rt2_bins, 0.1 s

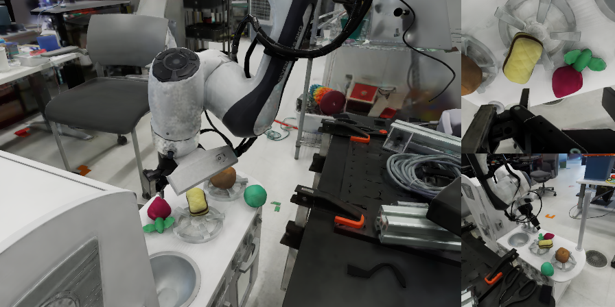R 647 67 148, 27 -24 -93, 42 90 -11, 78. Camera 291 522 598, 36 -76 -54, -90 -43 0

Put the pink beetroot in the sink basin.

0 134 127 121 128 127 127 26
